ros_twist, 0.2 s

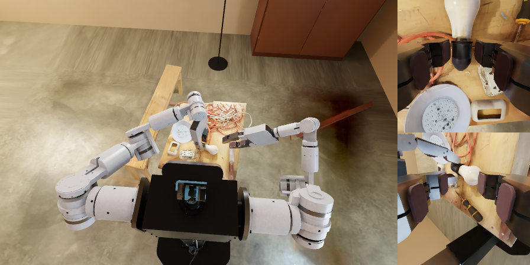R 458 -164 139, 8 74 -67, -2 -67 -74, 63. L 478 -17 50, -4 -13 -99, -95 31 0, 54. Camera -142 -23 1273, 50 3 -86, 8 -100 1

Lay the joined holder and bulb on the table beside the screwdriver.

right_twist: {linear: {x: 0.000, y: 0.000, z: 0.000}, angular: {x: 0.00, y: 0.00, z: 0.00}}
right_gripper: {position: 0.059}
left_twist: {linear: {x: -0.008, y: -0.003, z: -0.014}, angular: {x: 0.02, y: 0.00, z: 0.00}}
left_gripper: {position: 0.052}
